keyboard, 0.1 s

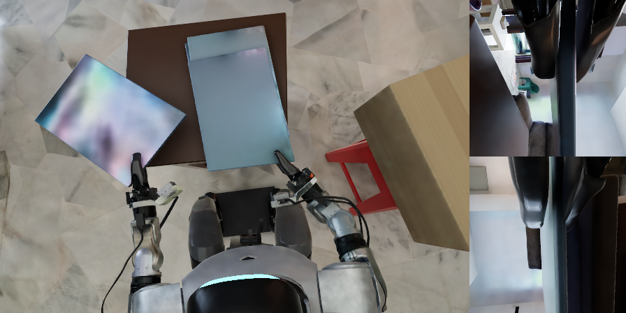R 65 785 101, -66 -1 75, -1 100 0, 12. L -252 736 84, -17 1 98, -1 -100 1, 12. Camera 1570, -5 99 13, 100 5 0

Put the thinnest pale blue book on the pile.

R> z18 L> x12
